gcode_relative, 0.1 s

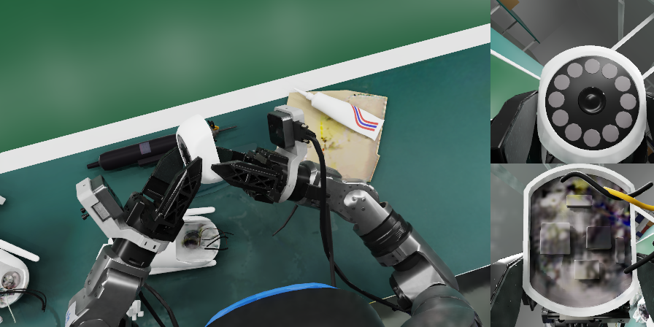R 263 15 239, 30 80 52, 61 25 -75, 62. L 268 42 252, 64 -71 30, -61 -24 76, 62. Camera 109 18 691, 29 -9 -95, -28 -96 0

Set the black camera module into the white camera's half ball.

T1 G91 G1 X0.3 Y-0.3 Z0.0 A0.0 B0.0 C0.0 S27.2
T2 G91 G1 X0.0 Y0.0 Z0.0 A0.0 B0.0 C0.0 S21.1
